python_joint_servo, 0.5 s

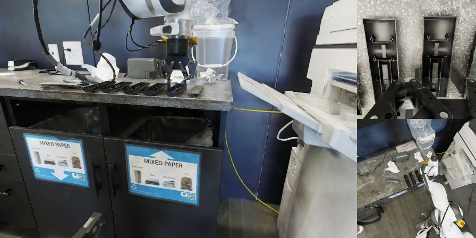R joints 15 53 -34 -73 29 117 158, 733 -112 16, 0 0 -100, -1 -100 0, 57. Camera 26 -262 149, 92 19 -33, 20 -98 1
arm.servo_j([0.253, 0.921, -0.597, -1.282, 0.513, 2.038, 2.759])
arm.gripper.move(0.057)

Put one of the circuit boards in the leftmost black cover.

arm.servo_j([0.240, 0.899, -0.606, -1.240, 0.500, 1.973, 2.769])
